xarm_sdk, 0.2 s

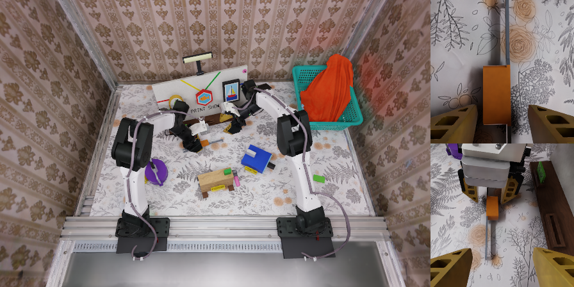R 415 -10 86, -22 78 -58, 97 25 -3, 54. L 358 103 19, -4 -52 -86, -93 -29 22, 44. Camera -165 4 949, 49 2 -87, 0 -100 -3
right.set_servo_cartesian([415.4, -9.5, 86.4, -176.6, -54.4, 101.8])
right.set_gripper_position(494)
left.set_servo_cartesian([357.5, 103.5, 19.5, 165.7, -28.0, -65.6])
left.set_gripper_position(401)

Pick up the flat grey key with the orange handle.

right.set_servo_cartesian([414.4, -9.7, 84.7, -175.8, -54.3, 100.9])
right.set_gripper_position(491)
left.set_servo_cartesian([360.2, 104.0, 16.5, 166.2, -27.8, -65.9])
left.set_gripper_position(406)
